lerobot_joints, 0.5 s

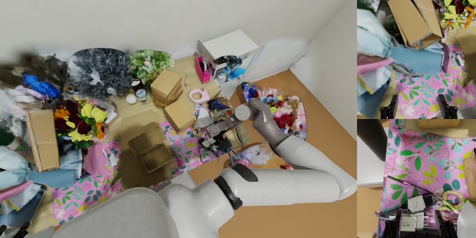R joints -77 58 60 -116 13 -6 75, 187 -375 87, 5 47 -88, 100 -9 1, 57. L joints 63 31 -79 -129 -42 40 -61, 261 426 255, 74 -35 -58, -40 -91 3, 70. Camera 73 -107 861, 36 -22 -91, -53 -85 0
{"right_j1.pos": -77.3, "right_j2.pos": 57.6, "right_j3.pos": 60.2, "right_j4.pos": -116.3, "right_j5.pos": 12.9, "right_j6.pos": -6.3, "right_j7.pos": 75.0, "right_grip.pos": 81, "left_j1.pos": 62.8, "left_j2.pos": 31.0, "left_j3.pos": -79.4, "left_j4.pos": -129.4, "left_j5.pos": -42.0, "left_j6.pos": 40.1, "left_j7.pos": -60.9, "left_grip.pos": 100}

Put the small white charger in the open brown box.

{"right_j1.pos": -77.9, "right_j2.pos": 59.3, "right_j3.pos": 58.2, "right_j4.pos": -116.8, "right_j5.pos": 10.9, "right_j6.pos": -7.3, "right_j7.pos": 73.6, "right_grip.pos": 80, "left_j1.pos": 62.8, "left_j2.pos": 31.0, "left_j3.pos": -79.4, "left_j4.pos": -129.4, "left_j5.pos": -42.0, "left_j6.pos": 40.1, "left_j7.pos": -60.9, "left_grip.pos": 100}
